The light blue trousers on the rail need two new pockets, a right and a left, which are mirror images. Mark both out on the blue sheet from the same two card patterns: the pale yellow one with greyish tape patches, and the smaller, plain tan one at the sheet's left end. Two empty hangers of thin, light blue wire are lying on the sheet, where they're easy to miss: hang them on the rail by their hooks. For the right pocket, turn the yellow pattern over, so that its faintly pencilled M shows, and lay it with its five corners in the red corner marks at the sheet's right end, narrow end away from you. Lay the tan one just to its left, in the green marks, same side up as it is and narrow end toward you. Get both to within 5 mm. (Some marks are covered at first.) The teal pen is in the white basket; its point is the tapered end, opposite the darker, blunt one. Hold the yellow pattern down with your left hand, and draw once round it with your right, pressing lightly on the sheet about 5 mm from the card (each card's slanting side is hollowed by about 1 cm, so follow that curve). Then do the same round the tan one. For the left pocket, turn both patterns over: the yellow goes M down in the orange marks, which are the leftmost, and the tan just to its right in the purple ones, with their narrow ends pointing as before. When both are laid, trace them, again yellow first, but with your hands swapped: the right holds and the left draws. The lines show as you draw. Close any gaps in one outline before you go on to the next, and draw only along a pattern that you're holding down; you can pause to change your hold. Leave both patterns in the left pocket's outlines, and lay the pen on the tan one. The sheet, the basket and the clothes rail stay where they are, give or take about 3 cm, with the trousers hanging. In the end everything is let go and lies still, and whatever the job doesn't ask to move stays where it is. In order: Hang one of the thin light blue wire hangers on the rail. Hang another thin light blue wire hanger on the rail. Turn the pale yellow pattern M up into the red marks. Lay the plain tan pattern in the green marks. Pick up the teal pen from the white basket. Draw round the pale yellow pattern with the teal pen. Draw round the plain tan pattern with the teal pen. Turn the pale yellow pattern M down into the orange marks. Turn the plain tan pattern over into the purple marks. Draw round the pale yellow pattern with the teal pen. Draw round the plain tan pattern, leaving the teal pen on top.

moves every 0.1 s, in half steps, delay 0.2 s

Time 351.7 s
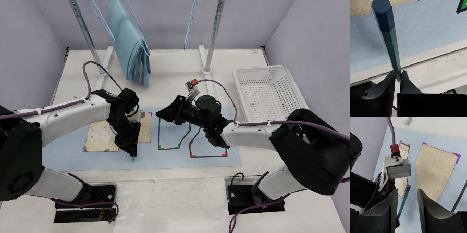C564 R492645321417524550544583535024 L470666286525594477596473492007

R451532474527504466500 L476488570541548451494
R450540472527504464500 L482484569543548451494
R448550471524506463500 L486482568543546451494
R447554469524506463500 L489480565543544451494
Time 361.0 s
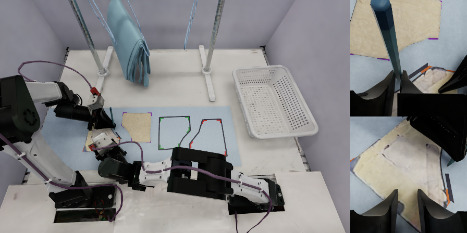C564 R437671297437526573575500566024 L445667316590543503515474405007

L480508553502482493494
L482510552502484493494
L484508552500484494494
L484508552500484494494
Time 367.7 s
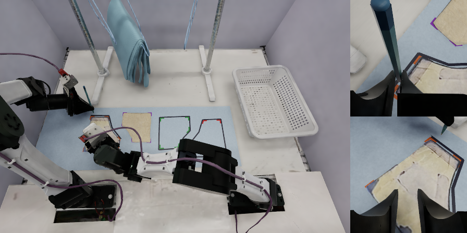C564 R429660300424524561563503578024 L420662336575550544561472426007

R462528517498434479500 L479476530525474509494
R473534519498434479500 L474474527525474509494
R481534516497432482500 L470474527525474509494
R494530511498430484500 L464472529526472511494
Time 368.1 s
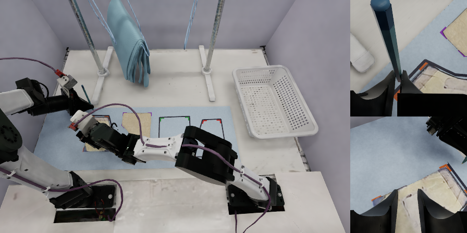C564 R422655304413526541543501590024 L420661337569548554569478431007

R502528510497430486500 L460472529526470511494
R516528509497430486500 L457472528524468512494
R524526508496430489500 L453468529525466514494
R532530500496430491500 L455466528526466516494
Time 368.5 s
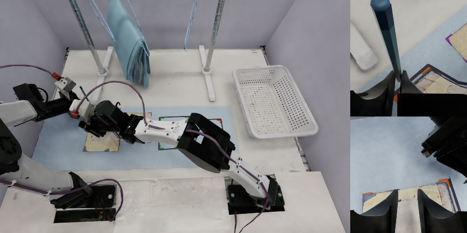C564 R420655310406530515516499599024 L419660337563544564576483438007

R538532493495428493500 L461466526526466516494
R540538482494428496500 L470466523526466516494
R539542474493428498500 L480464521528466517494
R538546466492430501500 L493462516530468516494
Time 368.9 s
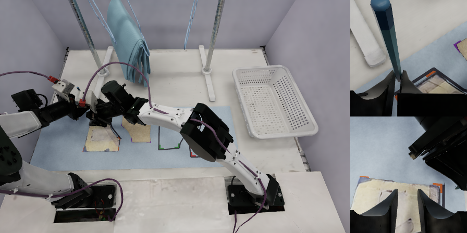C564 R422654315406531488487498599024 L418660337553541574584487447007

R538548459491430504500 L508458514533470517494
R527556470490450502500 L507470512526478516494
R519558482491470499500 L501480513520486513494
R514560492491486495500 L493488514515490511494
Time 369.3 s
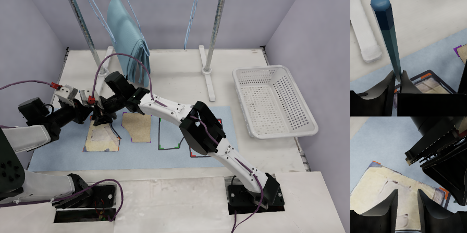C564 R425655314412528461458496591024 L420660335543538582590492456007

R508550499493494494500 L492494512513492510494
R506534504494498496500 L494496511510494509494
R507534502494498496500 L490498513509494507494
R509536501492498497500 L485498517509494507494
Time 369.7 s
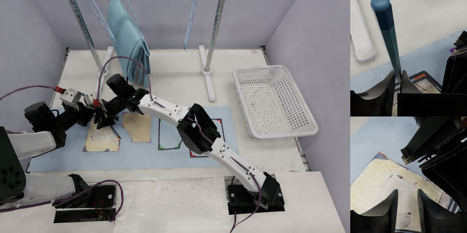C564 R426661313417526451449495586024 L423661333540536585591496459007

R509542501492498497500 L483502517509494507494
R509548501492498497500 L483502517509494507494
R510558498491498493500 L483502517510494509494
R512564497490498491500 L483498517510494509494
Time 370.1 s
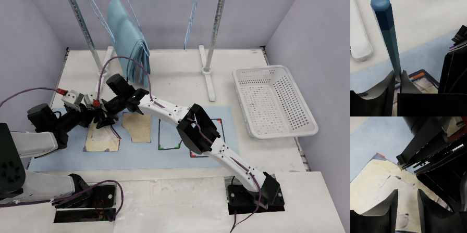C564 R425660313416525452449493586024 L424663333540536584591495459007

R514562497489498489500 L483494517510494509494
R514552497490498491500 L483490517510494509494
R512540497491498493500 L483486517510494509494
R513536499491498493500 L485488517509494507494
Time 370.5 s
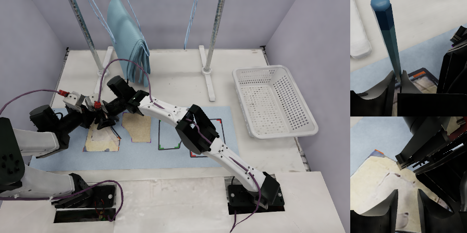C564 R425663313416526452449494586024 L424665333540536584591495459007

R513536499491498493500 L484488515509494507494
R512536497491498495500 L484488515507494508494
R512532497491498495500 L485490512507494506494
R510522498494498496500 L489492511504496505494
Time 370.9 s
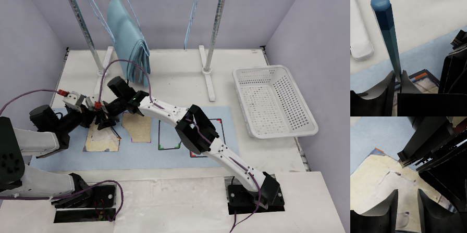C564 R425664313416526452449495586024 L423665333540535585591496459007

R506512498495498498500 L494494507
R503508497 L498496505
R502504495 L499498503
hold
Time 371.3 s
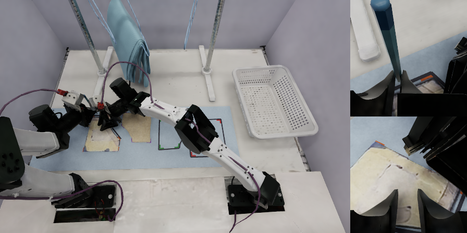C564 R427668314417526450448497585024 L422664335537534587592500461007

R499496498
R499496498
R497494499
R498494501
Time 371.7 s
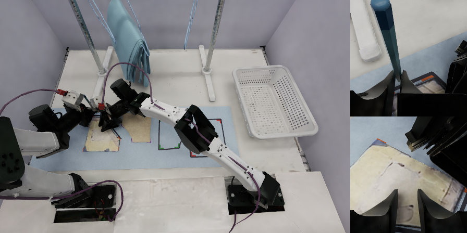C564 R427669313418526450448499585024 L421664335536534587592500461007

R498494501
R498494501
R498494501
R498494501
R498494501
R498494501
R498496501
R498496501
R498494501
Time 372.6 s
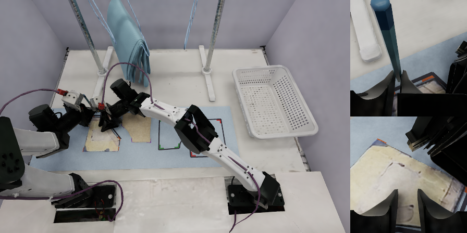C564 R427669313418526450448499585024 L421664335536534587592500461007

R498496501
R498496501
R500502500
R500508500499500498500
R502512499
R501518497
R503520497
R503522497
R503522497
